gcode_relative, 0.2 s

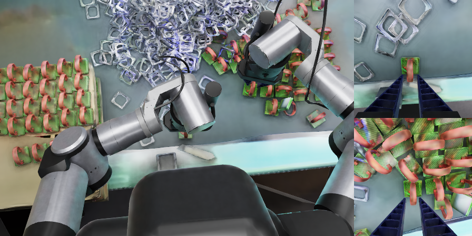R 403 -264 53, 0 0 -100, -31 -95 0, 27. L 292 -52 51, 0 0 -100, -10 -100 0, 28. Camera 131 -7 1104, 18 -2 -98, -11 -99 0

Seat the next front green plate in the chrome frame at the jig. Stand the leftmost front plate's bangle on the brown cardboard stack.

T1 G91 G1 X0.1 Y-0.1 Z-6.0 A0.0 B0.0 C0.0 S26.5
T2 G91 G1 X0.3 Y0.0 Z-5.8 A0.0 B0.0 C0.0 S26.7
